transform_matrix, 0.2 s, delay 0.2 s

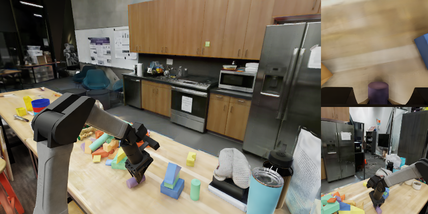R 358 -25 22, 35 -17 -92, -40 -92 1, 26. Camera -136 -382 556, 85 42 -33, 45 -89 1
matrix: 0.848 -0.397 0.351 0.358 -0.361 -0.918 -0.166 -0.025 0.388 0.014 -0.921 0.022; gripper: 0.026

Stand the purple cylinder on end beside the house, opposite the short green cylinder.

matrix: 0.844 -0.392 0.365 0.362 -0.362 -0.920 -0.152 -0.022 0.396 -0.004 -0.918 0.024; gripper: 0.019
